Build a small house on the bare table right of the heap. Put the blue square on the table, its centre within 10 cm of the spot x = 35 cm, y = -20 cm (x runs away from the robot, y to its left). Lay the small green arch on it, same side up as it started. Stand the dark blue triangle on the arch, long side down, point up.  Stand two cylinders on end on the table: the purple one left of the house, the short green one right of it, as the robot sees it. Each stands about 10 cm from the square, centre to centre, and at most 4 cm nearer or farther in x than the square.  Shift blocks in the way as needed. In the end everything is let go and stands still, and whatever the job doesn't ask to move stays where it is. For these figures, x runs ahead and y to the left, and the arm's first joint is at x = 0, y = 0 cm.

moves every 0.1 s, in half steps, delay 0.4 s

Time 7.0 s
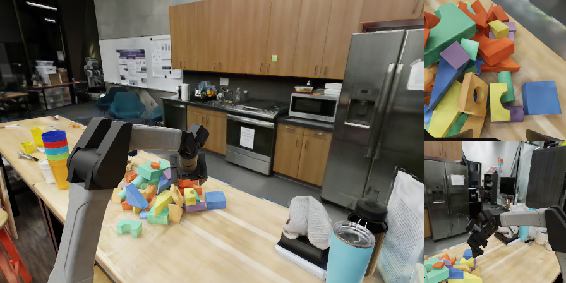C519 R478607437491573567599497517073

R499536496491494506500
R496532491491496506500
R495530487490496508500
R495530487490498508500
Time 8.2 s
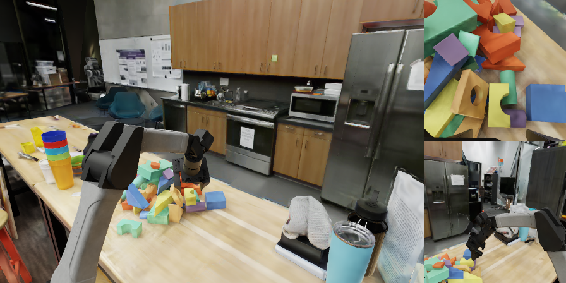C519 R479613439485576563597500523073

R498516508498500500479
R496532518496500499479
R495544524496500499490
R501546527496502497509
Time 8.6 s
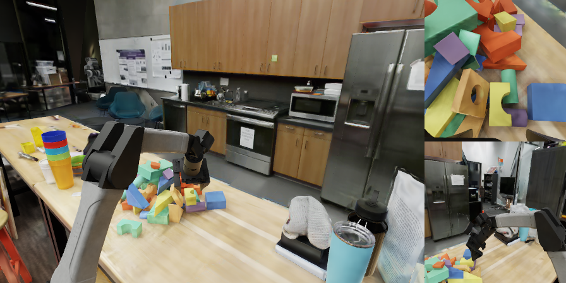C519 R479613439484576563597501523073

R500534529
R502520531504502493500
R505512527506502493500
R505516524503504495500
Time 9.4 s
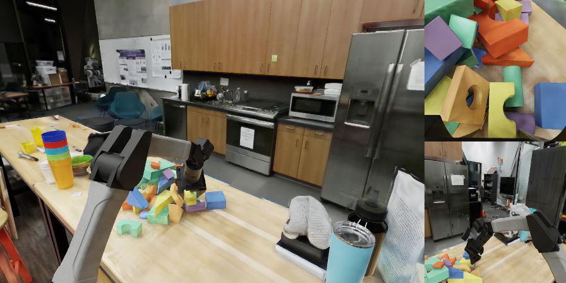C519 R478622441482578560597504524050

R498520510
R499516506
R499514506
R499512506
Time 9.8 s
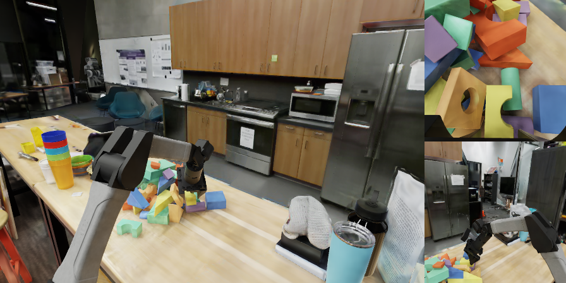C519 R479623442484578561597502524050

R499510506
R499510506
R499506504
R502504502
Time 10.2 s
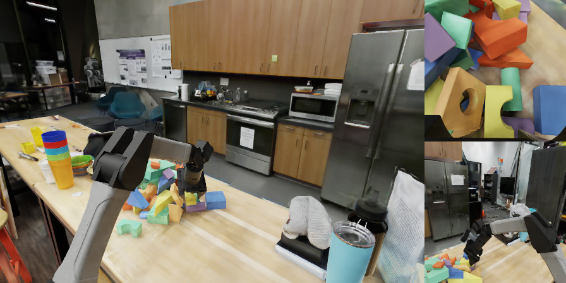C519 R479624443484578561597502523050

hold
hold
hold
hold
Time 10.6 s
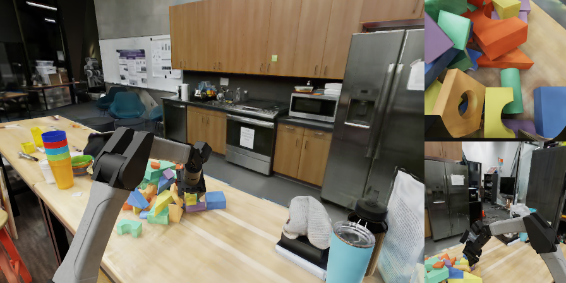C519 R479626443485578561597501522050

R500500500500500502494
R500500500500500502494
R500500500500500502489
R500496500502500500489
R500494500502498500489
R500494500502498500489
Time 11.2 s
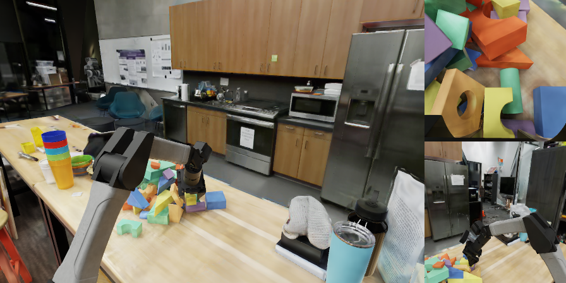C519 R479626444486578561598501522044

R498494502502498500494
R498494502502498500494
R498486502502498500489
R500476500502500500494
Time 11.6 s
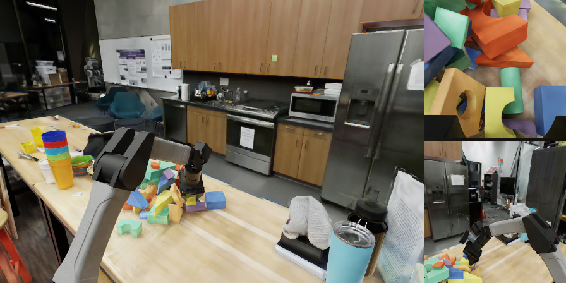C519 R479627443485578561598501522034

R510458500506502499494
R520438500510506500494
R545422499515516499504
R568410495519526498500
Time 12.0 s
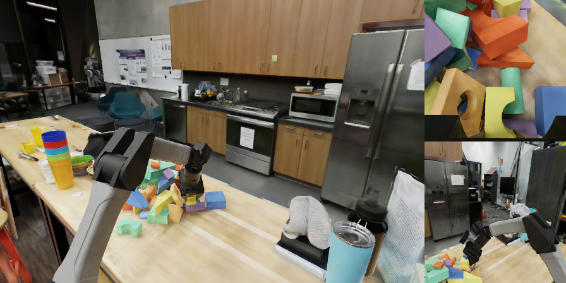C519 R479626444485578561597501522033

R587412491521536496500
R598418491520544494500
R580430500518536493500
R584446501514536493500
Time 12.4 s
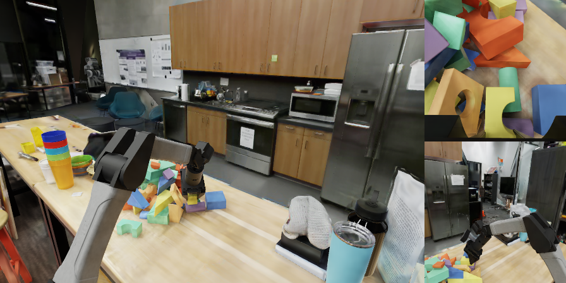C519 R481625443486577562598503519033

R587456501512534492500
R587460501512532492500
R598480497508530491500
R599504494503528495500
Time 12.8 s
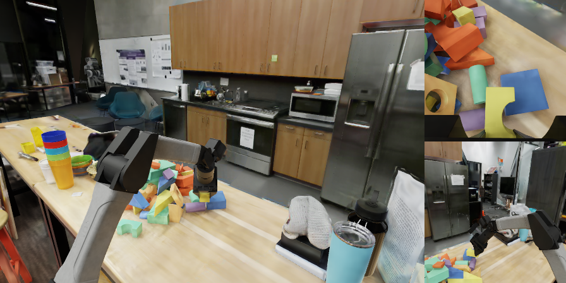C519 R493620440496575567600504501033

R598522491498526498500
R595530486496522499500
R595530486496520499500
R593528484494518499500
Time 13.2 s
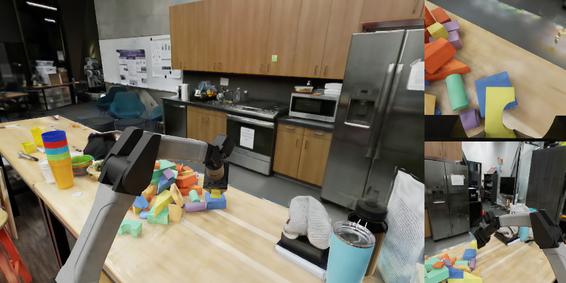C519 R505615439508571570599502488033

R566520485494514501500
R559528481494512501500
R551532480491510502500
R553536482493508503500
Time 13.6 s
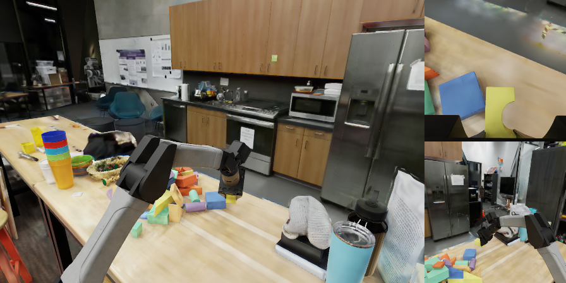C519 R520621438515571568597501478033

R546532483493508503500
R537530481493506503500
R527526485494506501500
R522522490494504499500
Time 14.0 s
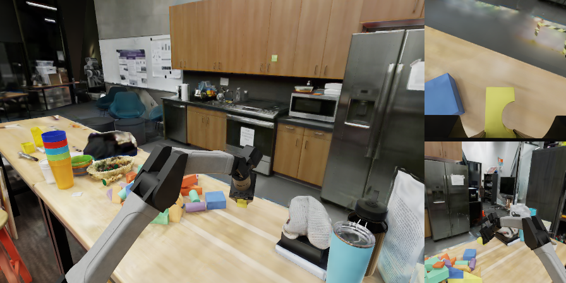C519 R529624437518572567596501473033

R520520490494504499500
R520518490
R519514487
R517514487
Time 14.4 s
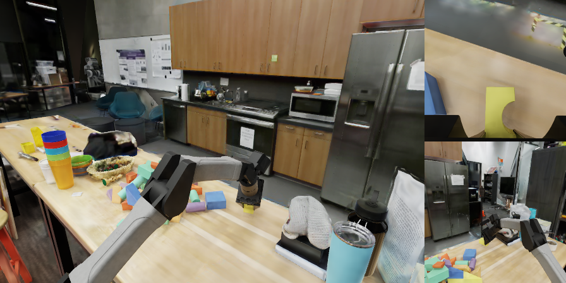C519 R535629436519573565595502469033

R516516489
R514518491
R514516493
R514514493
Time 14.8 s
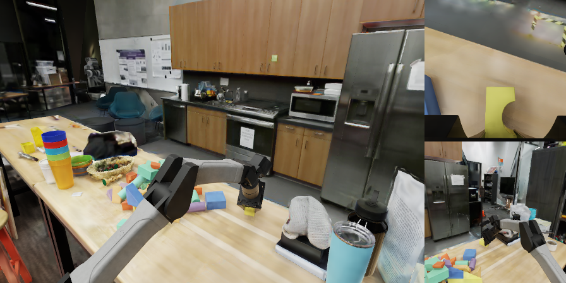C519 R536632436519574565595503469033

R514512493
R514512493
R514512493
R514512493
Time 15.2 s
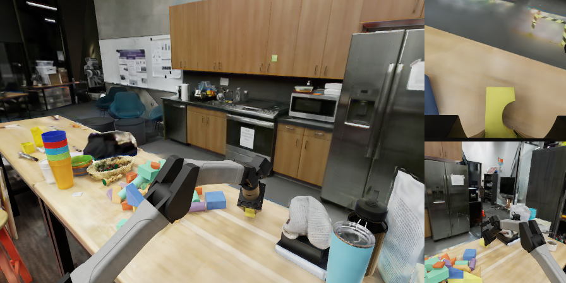C519 R536633435519574564595503469033

R512510492
R509508494
R507502497
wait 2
R499496504
R499494504
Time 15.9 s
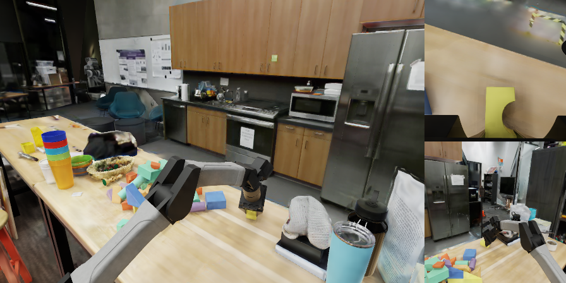C519 R537634434520575563595501468033

R499496504
R499496504
R499496504
R499496504
R499496504
R500496502
R500496502
R500496502
R500496502
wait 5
R500498500500500500540
R500498500500500500540
R498492498500500500532
R497486495500500500511
